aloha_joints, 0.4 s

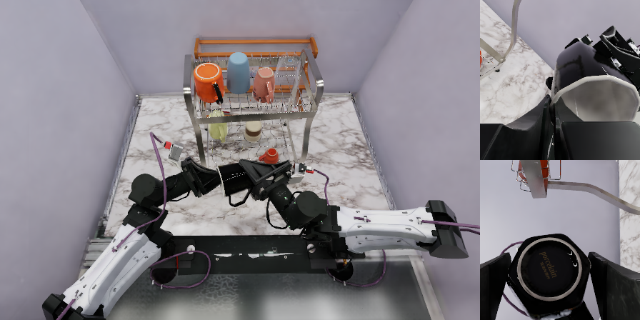R joints 80 60 35 32 48 82, 163 18 316, 86 51 5, 7 -2 -100, 87. L joints -28 31 23 19 36 -50, 159 87 291, 43 -89 15, -70 -22 68, 7. Camera -113 42 855, 49 -1 -87, -1 -100 0
[-0.486, 0.549, 0.410, 0.337, 0.633, -0.881, 0.08, 1.391, 1.055, 0.615, 0.553, 0.842, 1.429, 0.99]

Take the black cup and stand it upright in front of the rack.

[-0.467, 0.524, 0.474, 0.221, 0.622, -0.844, 0.00, 1.561, 0.921, 0.496, 0.450, 1.050, 1.325, 1.00]
